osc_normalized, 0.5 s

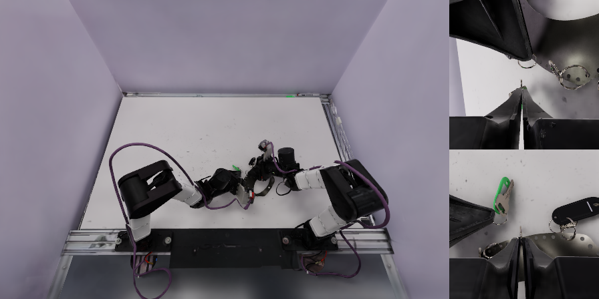R 275 -108 26, 43 75 -50, 64 -64 -42, 2. L 263 -58 35, 47 -75 -46, -58 13 -80, 3. Camera -110 11 854, 52 -1 -86, -1 -100 0

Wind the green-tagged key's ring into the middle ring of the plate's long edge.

[0.000, 0.000, 0.000, 0.000, 0.000, 0.000, 1.00, 0.003, -0.033, -0.014, 0.003, -0.001, 0.010, 1.00]
